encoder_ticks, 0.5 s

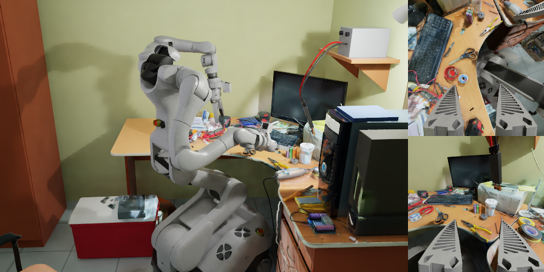R joints -122 -11 20 -144 10 -42 26, 219 -249 148, 87 27 -42, 30 -95 0, 119. L joints -25 56 104 -117 -120 76 20, 176 143 211, 10 -14 -98, -82 -58 0, 119. Base. Camera -1155 -1401 848, 58 74 -34, 79 -62 0
656,1927,2275,405,2163,1574,2344,119,1764,2685,3235,715,684,2909,2276,119,0,0,2048

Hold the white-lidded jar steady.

656,1927,2275,405,2163,1574,2344,119,1764,2685,3235,715,684,2909,2276,119,24,-3,2048
